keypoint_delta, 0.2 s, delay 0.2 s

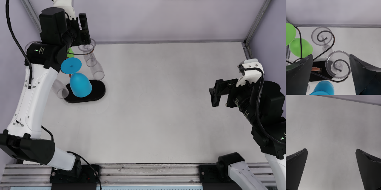R 261 617 397, -19 32 93, 98 -1 20, 90. L -250 553 596, 0 36 93, 100 -2 0, 67. Camera 958, -2 86 51, 100 3 0

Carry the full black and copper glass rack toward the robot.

L491507499363495506421504439
